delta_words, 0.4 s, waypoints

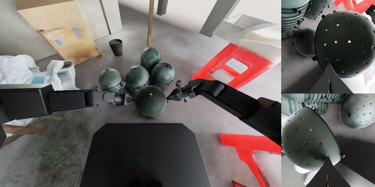R 171 442 218, -75 66 -7, 65 72 -25, 0. L -45 456 212, 77 62 19, 64 -69 -34, 0. Base. Camera 771, 0 87 50, 100 0 0

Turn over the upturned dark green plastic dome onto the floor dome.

R left 15 up 7 near 6 ccw 2 tipleft 2 L right 23 up 18 near 10 cw 3 tipright 3 B510486514
